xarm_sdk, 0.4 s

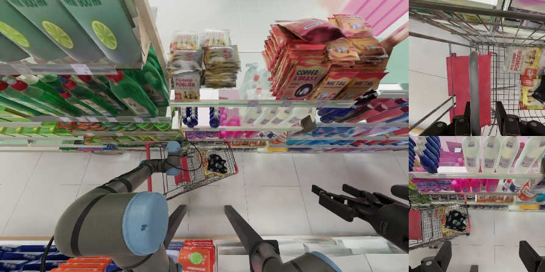R 376 -358 636, 45 1 -89, 3 -100 0, 88. L 560 213 65, -1 7 -100, 22 -97 -7, 34. Camera 403 9 1011, 34 1 -94, 0 -100 0
right.set_servo_cartesian([376.1, -358.2, 636.0, 179.9, -26.8, 1.5])
right.set_gripper_position(850)
left.set_servo_cartesian([560.2, 213.5, 64.7, -176.2, -0.3, 13.0])
left.set_gripper_position(328)

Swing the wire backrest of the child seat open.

left.set_servo_cartesian([564.7, 190.9, 62.2, -172.4, -0.1, 13.0])
left.set_gripper_position(332)
